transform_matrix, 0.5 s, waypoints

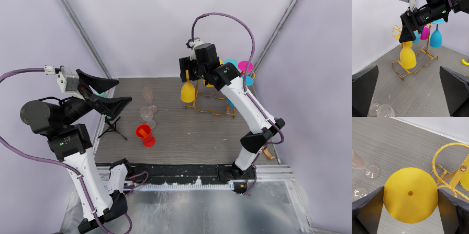R 408 -40 372, 80 36 -48, 39 -92 -5, 75. L 188 201 510, 61 -79 12, -79 -61 0, 86. Camera -112 13 855, 49 2 -87, 0 -100 -3
right matrix: 0.455 0.387 0.802 0.408 0.148 -0.921 0.361 -0.040 0.878 -0.046 -0.476 0.372; gripper: 0.075
left matrix: -0.068 -0.792 0.607 0.188 0.094 -0.611 -0.786 0.201 0.993 0.004 0.116 0.510; gripper: 0.086

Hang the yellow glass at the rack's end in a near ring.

right matrix: 0.468 0.357 0.808 0.361 0.116 -0.932 0.344 -0.116 0.876 -0.067 -0.478 0.372; gripper: 0.034
left gripper: 0.087
